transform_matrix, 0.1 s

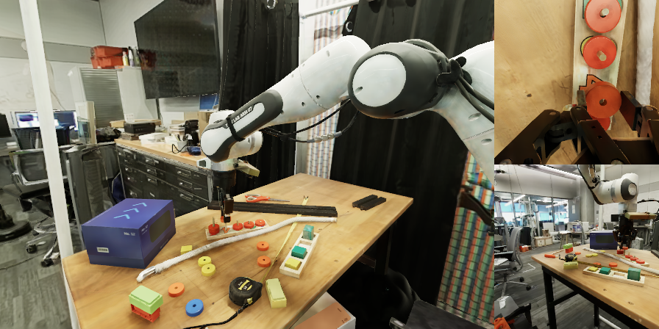R 711 27 63, 1 1 -100, -90 44 0, 35. Camera 115 474 432, 71 -66 -25, -68 -73 -3
matrix: -0.444 -0.896 0.005 0.711 -0.896 0.444 0.006 0.027 -0.008 -0.002 -1.000 0.063; gripper: 0.035

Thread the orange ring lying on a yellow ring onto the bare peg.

matrix: -0.444 -0.896 0.002 0.709 -0.896 0.444 0.006 0.027 -0.007 0.001 -1.000 0.061; gripper: 0.000
